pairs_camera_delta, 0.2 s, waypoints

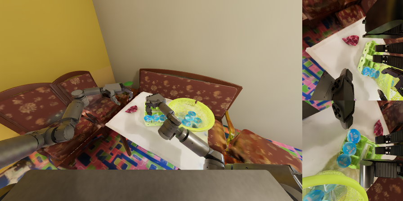R 2 68 664, -14 78 61, -14 60 -79, 78, tips -59 -49 146, -82 -138 145, -58 -157 143, -6 -90 64. L -225 -2 683, 14 89 44, 62 -42 66, 78, tips -58 69 138, -73 153 129, -54 185 130, -11 105 32. Base. Camera 664, 1 -78 -63

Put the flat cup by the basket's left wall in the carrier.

R: position x=+10 y=-14 z=-15 rotation rx=-0.8 ry=-0.4 rz=+0.1 grip=+3 thumb thumb_x=+0 thumb_y=-1 thumb_z=+0 index index_x=+1 index_y=+1 index_z=+0 middle middle_x=+0 middle_y=+0 middle_z=+0 ring ring_x=+0 ring_y=+0 ring_z=+0 | L: position x=+1 y=+0 z=+0 grip=+2 thumb thumb_x=+0 thumb_y=+0 thumb_z=+0 index index_x=+0 index_y=-1 index_z=+0 middle middle_x=+0 middle_y=-1 middle_z=+0 ring ring_x=+0 ring_y=+0 ring_z=+0
